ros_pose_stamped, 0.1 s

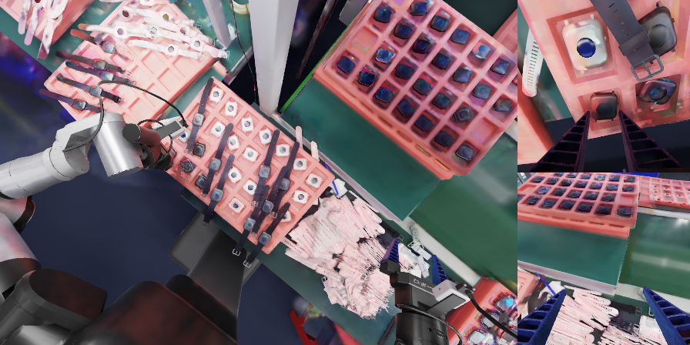R 447 -324 226, 79 20 -57, 26 -97 3, 103. L 207 368 58, 1 0 -100, -21 -98 0, 39. Camera 369 115 801, -3 -2 -100, 63 -78 -1
right_pose: {position: {x: 0.4471, y: -0.3240, z: 0.2260}, orientation: {x: -0.879, y: -0.123, z: -0.459, w: 0.049}}
right_gripper: {position: 0.1034}
left_pose: {position: {x: 0.2065, y: 0.3681, z: 0.0584}, orientation: {x: 0.995, y: -0.104, z: 0.003, w: 0.000}}
left_gripper: {position: 0.0387}

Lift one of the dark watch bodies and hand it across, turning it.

left_pose: {position: {x: 0.2056, y: 0.3690, z: 0.0544}, orientation: {x: 0.995, y: -0.104, z: 0.002, w: 0.000}}
left_gripper: {position: 0.0382}
